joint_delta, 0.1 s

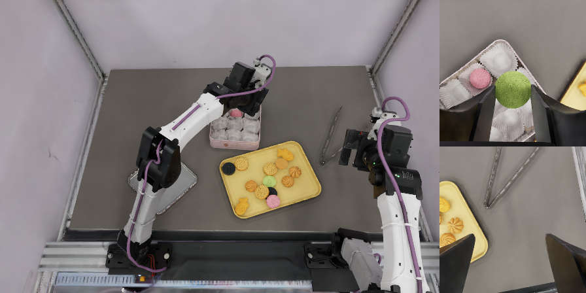R joints -11 47 51 -44 1 0, 241 -351 198, 74 -15 -66, -20 -98 0, 87. L joints -37 130 120 -33 3 3, 471 -59 140, 54 -48 -69, -66 -75 0, 43. Camera -159 13 965, 49 4 -87, 1 -100 -4

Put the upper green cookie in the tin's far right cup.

L537598570546594588457
